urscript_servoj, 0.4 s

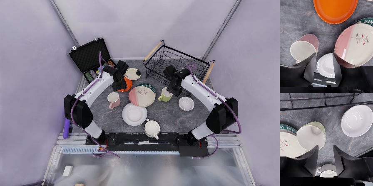R joints 28 91 79 -68 23 65, 285 -190 148, 32 -26 -91, -62 -78 1, 39. L joints -26 96 85 -64 -16 -45, 314 175 154, 34 13 -93, 35 -94 -1, 40. Camera -110 15 851, 49 3 -87, 1 -100 -3
servoj([0.4871, 1.5943, 1.3766, -1.1858, 0.4010, 1.1296]) # right
rq_move(137) # right
servoj([-0.4585, 1.6704, 1.4807, -1.1161, -0.2815, -0.7848]) # left
rq_move(134) # left

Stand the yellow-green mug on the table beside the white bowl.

servoj([0.4689, 1.6387, 1.2158, -0.9793, 0.4061, 1.0980]) # right
rq_move(138) # right
servoj([-0.3867, 1.6230, 1.2879, -1.0476, -0.1902, -0.8221]) # left
rq_move(136) # left
